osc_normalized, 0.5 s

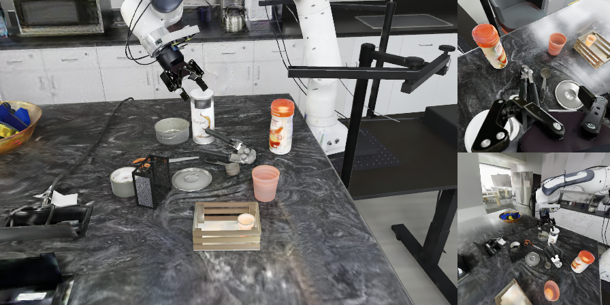R 489 198 222, -51 49 -70, 68 74 2, 90. Camera 606 1318 685, -16 -85 -51, -98 19 -1

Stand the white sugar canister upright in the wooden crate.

[0.027, -0.363, -0.016, 0.008, -0.001, -0.018, -0.99]
